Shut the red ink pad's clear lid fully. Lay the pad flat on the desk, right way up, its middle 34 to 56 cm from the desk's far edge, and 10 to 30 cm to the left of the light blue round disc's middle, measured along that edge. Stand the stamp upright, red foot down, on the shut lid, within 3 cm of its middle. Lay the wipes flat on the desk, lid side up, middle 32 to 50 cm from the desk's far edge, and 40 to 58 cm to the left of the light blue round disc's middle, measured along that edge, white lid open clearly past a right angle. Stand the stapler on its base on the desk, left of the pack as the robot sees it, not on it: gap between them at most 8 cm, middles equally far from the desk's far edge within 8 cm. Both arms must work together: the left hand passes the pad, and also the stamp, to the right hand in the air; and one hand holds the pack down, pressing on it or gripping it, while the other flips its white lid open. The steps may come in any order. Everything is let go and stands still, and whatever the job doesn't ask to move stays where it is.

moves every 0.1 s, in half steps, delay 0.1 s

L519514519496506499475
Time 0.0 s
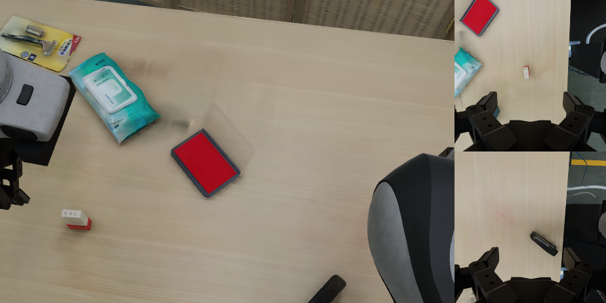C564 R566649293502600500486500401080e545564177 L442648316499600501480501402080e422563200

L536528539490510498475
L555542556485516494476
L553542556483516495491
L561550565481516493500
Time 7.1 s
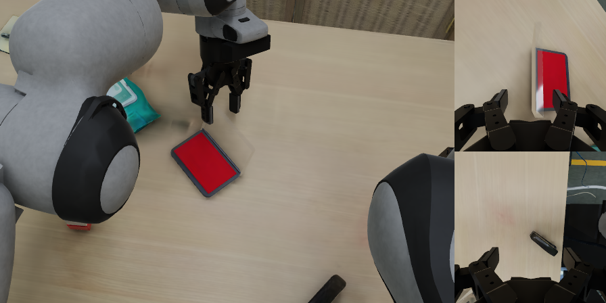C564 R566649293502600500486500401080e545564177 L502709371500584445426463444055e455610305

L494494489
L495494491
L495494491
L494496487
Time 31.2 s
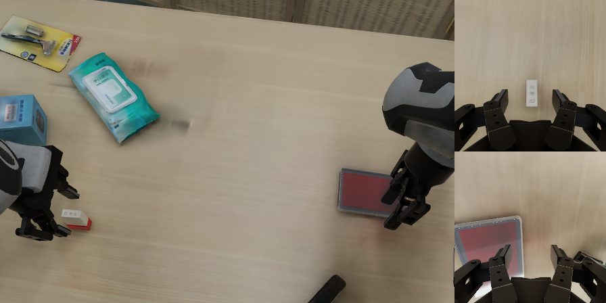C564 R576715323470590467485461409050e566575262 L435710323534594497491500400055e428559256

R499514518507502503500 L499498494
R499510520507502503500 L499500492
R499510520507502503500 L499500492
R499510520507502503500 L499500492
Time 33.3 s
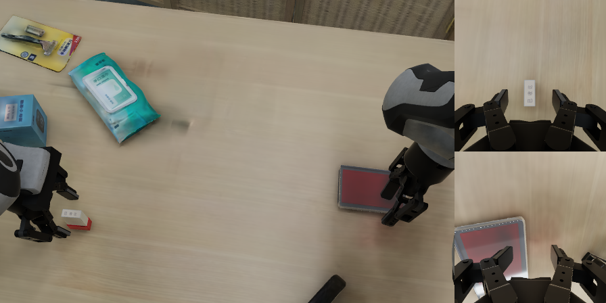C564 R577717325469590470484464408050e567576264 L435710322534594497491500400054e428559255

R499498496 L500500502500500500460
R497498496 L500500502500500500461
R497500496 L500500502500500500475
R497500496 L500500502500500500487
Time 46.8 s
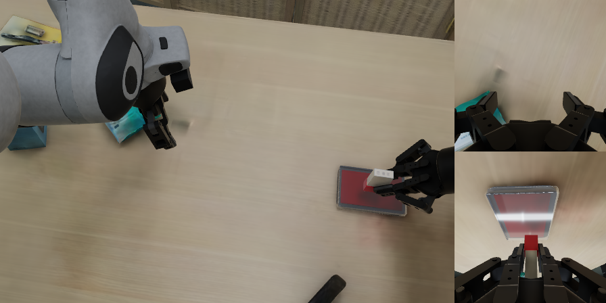C564 R573709335430571511483499401017e576575259 L476688356519598500521496402080e438561262

R513536518 L442530556499484506500
R513540516 L438532558499484508500
R513544516 L427534562498480510500
R511542517 L442530554499486508500
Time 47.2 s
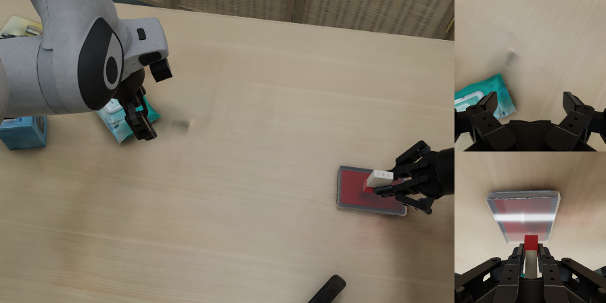C564 R573711335430571511483499401017e576576260 L466691362516599501530496405080e437563265

R511536519 L440530554499484508500
R511530519 L434532557497484509500
R511526519 L425534562497480509500
R511524519 L441530552497486507500
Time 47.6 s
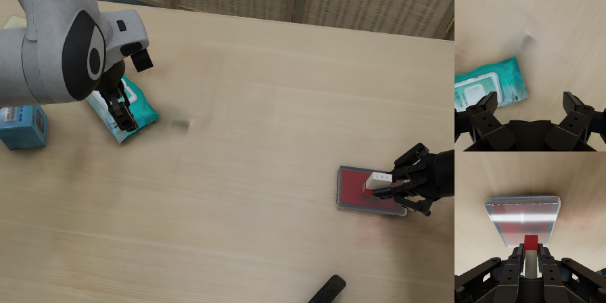C564 R573712335430571511483499401017e577577261 L457693367512599502538497407080e436565269

R511524519 L437532552497484507500
R508524515 L434532555497484509500
R506520511 L422532559498480510500
R505512505 L439528550497486509500
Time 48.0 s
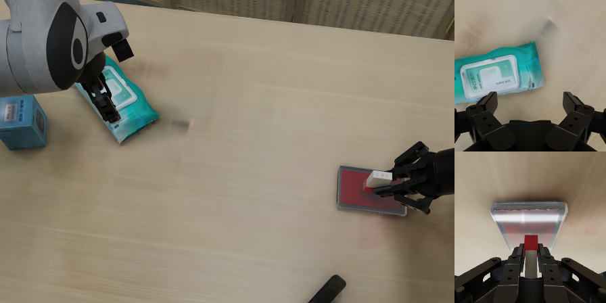C564 R574715337430571511484499401017e578579263 L447696372509600502545498411080e435567274

R502502502 L437536548497484509500
L437540548495484509500
L432544547495482509500
L440540544497484509500
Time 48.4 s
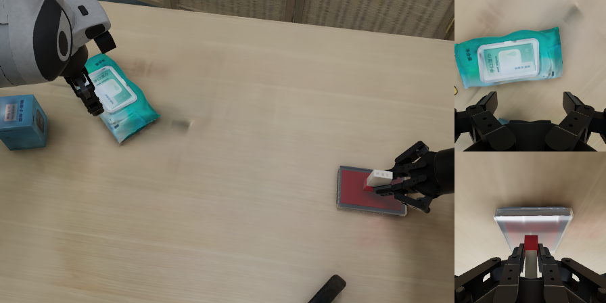C564 R575715337430570512483500401017e579580263 L438699377506600502552498415080e435570278

L453546534497486507500
L467548523497488507500
L476546518499490506500
L480542517499492506500
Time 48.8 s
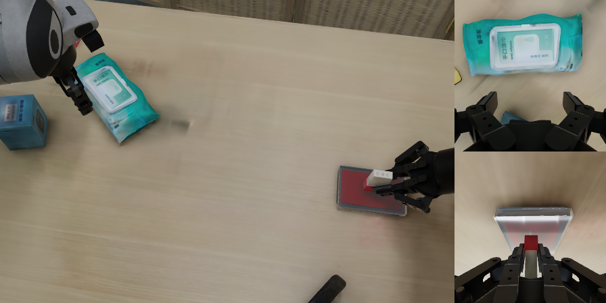C564 R575715337430570512483500401017e579580263 L432704378503600500558498419080e435573282

L481538519501494506500
L481534521503494506500
L481532523505494505500
L481532521505494505500
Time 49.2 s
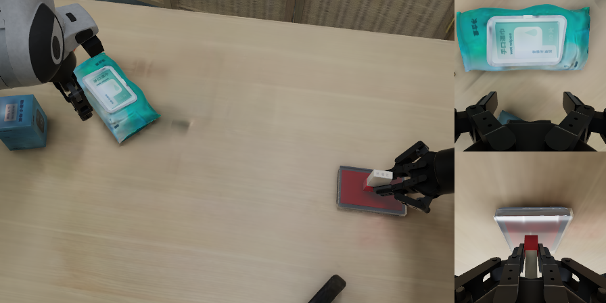C564 R575715337430570512483500401017e579580263 L431707378503600499560497420080e435574284

L483534521503496506500
L485528521503496506500
L487524520503498506500
L489518522505498505500
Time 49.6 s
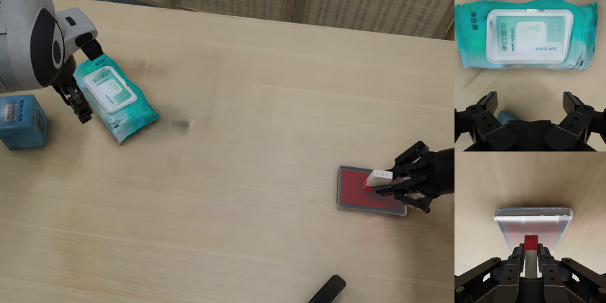C564 R575715337430570512483500401017e579580263 L430709377502600498562497421080e435575285

L490516524505498505500
L490516524505500505500
L489516522505500503500
L493514519
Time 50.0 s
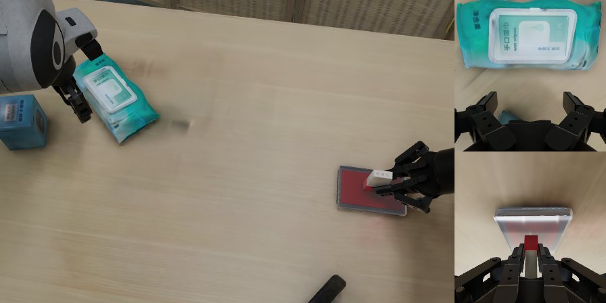C564 R575715337430570512483500401017e579580263 L429710379501600499562499421080e435576286

L496512513
L499506508
hold
hold
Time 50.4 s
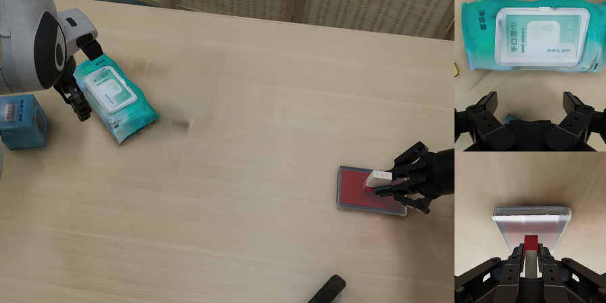C564 R574715337430571511484500401017e579580263 L429712380500600500562500421080e436577288

L502496498
L499496496
L499496496
L501496496
L501496496
L501496496
L501496496
L501496496
L501496496
L501496496
L501496496
L501496496
L501498496
L501498494
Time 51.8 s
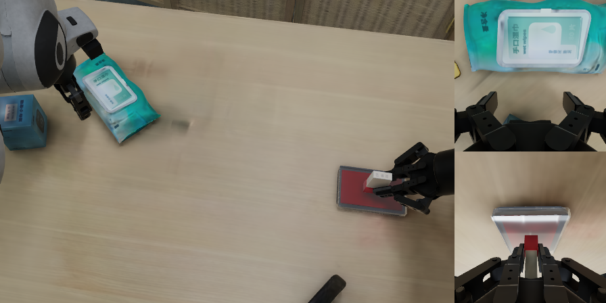C564 R575715337430571511483500401017e578580263 L429711381500600501562501421080e436577288

L501500494
L501500494
L501500494
L501500496
hold
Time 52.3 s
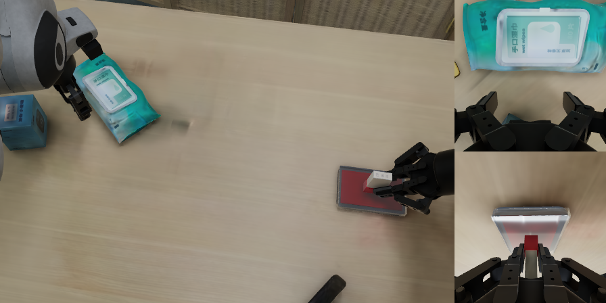C564 R575715337430571511483500401017e578580263 L429711380500600500562500421080e436577288

hold
R500500502500500500528
R500500502500500500528
R500500502500500500528
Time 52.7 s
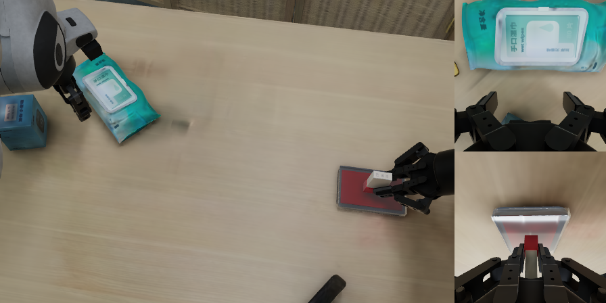C564 R575715337430571511483500401024e578580263 L429711380500600500562500421080e436577287

R500500502500500500521
R500500502500500500510
hold
hold
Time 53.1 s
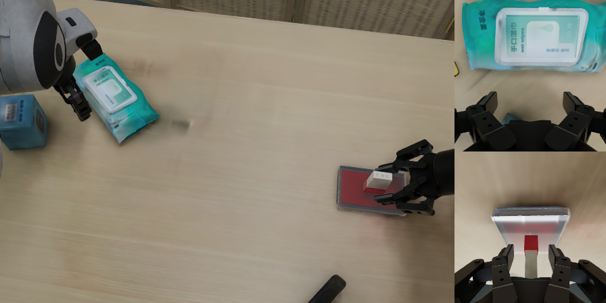C564 R575715337430571511483500401045e578579263 L429711380500600500562500422080e436577288

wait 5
R520478497500500500510 L500524502
R541458494500500500510 L501548504
R541456494500500502510 L499550506
R539436492497502496500 L500558512
R535422491495504491500 L501558520502504502500
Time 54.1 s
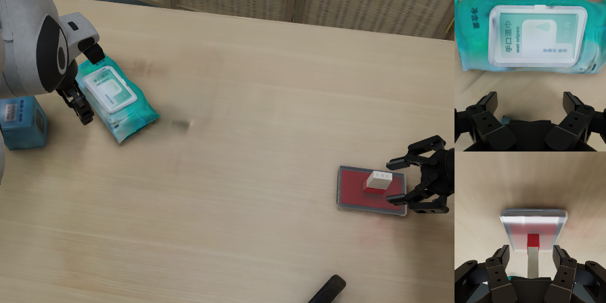C564 R581711337432572512485501401055e578577261 L430715379501600499562499422080e436578289

R523432490495504491500 L501548522
R507420491493506483500 L504534528
R496414484490508475500 L507522533
R489424481490508473500 L508514535
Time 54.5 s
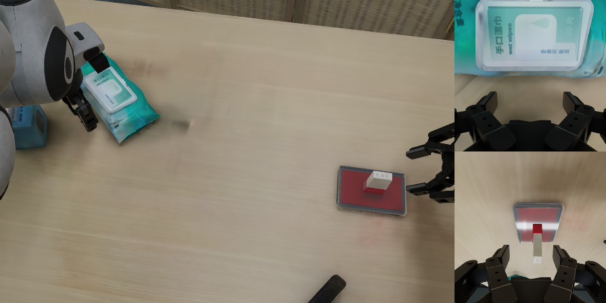C564 R585700338439578511484501401055e574572255 L431719379501600499561499421080e436580291

R473424482489510465460 L510512539502506502500
R461430482488510459460 L515514542502510502500
R436450482489512455460 L520516550500526502500
R416468481489512453460 L525518555500538502500
